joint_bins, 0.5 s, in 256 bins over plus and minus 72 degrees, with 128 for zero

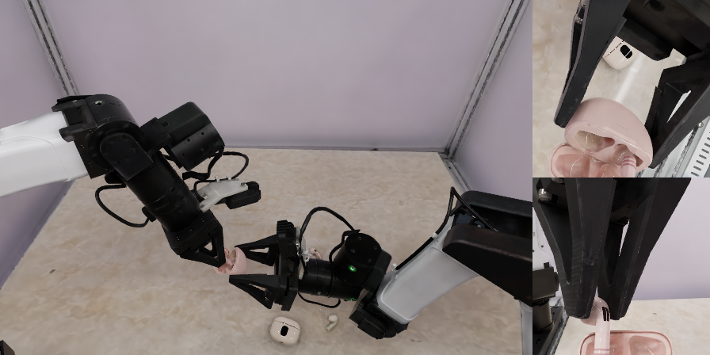R joints 59 115 40 86 -28 5, 174 45 191, 4 98 17, 100 -4 -1, 49. L joints -55 93 93 -71 17 -1, 162 79 230, -7 -43 -90, -84 -47 28, 13. Camera -146 -6 657, 75 2 -66, 3 -100 0

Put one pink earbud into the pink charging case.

128 128 128 128 128 128 109 129 130 130 128 128 129 26
